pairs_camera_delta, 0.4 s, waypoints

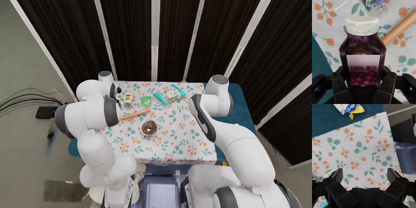R 277 74 1001, 0 55 83, -34 79 -52, 85. L -315 37 1226, -6 65 76, 92 32 -21, 57. Camera 1176, 2 -56 -83

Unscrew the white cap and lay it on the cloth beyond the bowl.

R: position x=-9 y=-8 z=+14 rotation rx=-0.7 ry=+3.9 rz=+7.0 | L: position x=+60 y=+5 z=-21 rotation rx=+8.0 ry=+10.5 rz=+5.8 grip=-40
